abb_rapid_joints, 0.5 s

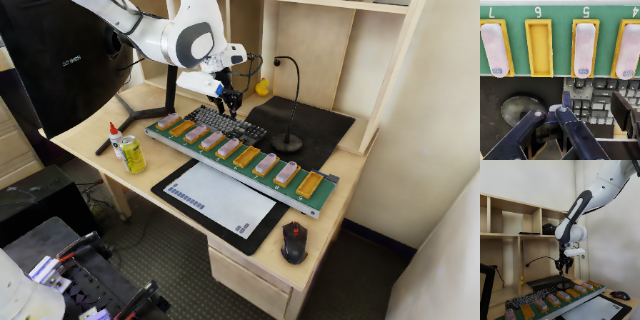R joints 10 21 -9 -112 2 146 0, 675 8 201, 23 -3 -97, 2 100 -3, 46. Camera 86 -468 632, 62 45 -64, 58 -81 -1
MoveAbsJ [9.6,20.6,-9.0,-112.0,1.5,146.0,0.4], vmax, fine, tool0;
g_MoveTo 45.6;

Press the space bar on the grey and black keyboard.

MoveAbsJ [9.4,17.9,-8.5,-114.7,3.6,144.8,-2.1], vmax, fine, tool0;
